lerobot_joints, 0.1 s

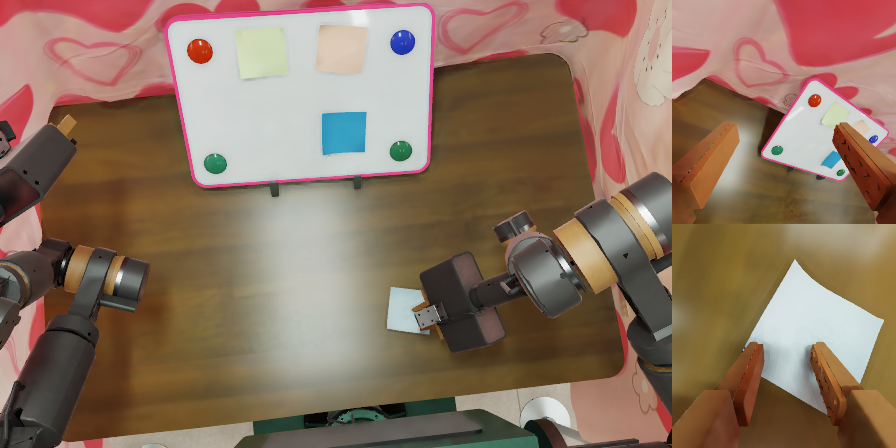R joints 23 119 83 108 -87 -47 9, 216 -127 25, -13 48 -87, 96 26 0, 26. L joints -143 -99 111 -139 -6 143 -58, 480 346 372, 73 -19 -65, 21 -84 49, 53. Camera 199 24 1132, 17 -2 -98, -11 -99 0
{"right_j1.pos": 23.4, "right_j2.pos": 119.4, "right_j3.pos": 82.7, "right_j4.pos": 107.7, "right_j5.pos": -86.8, "right_j6.pos": -47.3, "right_j7.pos": 8.7, "right_grip.pos": 36, "left_j1.pos": -143.4, "left_j2.pos": -98.9, "left_j3.pos": 111.2, "left_j4.pos": -139.4, "left_j5.pos": -6.5, "left_j6.pos": 142.9, "left_j7.pos": -57.6, "left_grip.pos": 73}

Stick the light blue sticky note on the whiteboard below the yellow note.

{"right_j1.pos": 23.4, "right_j2.pos": 119.5, "right_j3.pos": 82.8, "right_j4.pos": 107.0, "right_j5.pos": -87.5, "right_j6.pos": -47.3, "right_j7.pos": 9.3, "right_grip.pos": 36, "left_j1.pos": -143.4, "left_j2.pos": -98.9, "left_j3.pos": 111.2, "left_j4.pos": -139.4, "left_j5.pos": -6.5, "left_j6.pos": 142.9, "left_j7.pos": -57.6, "left_grip.pos": 72}
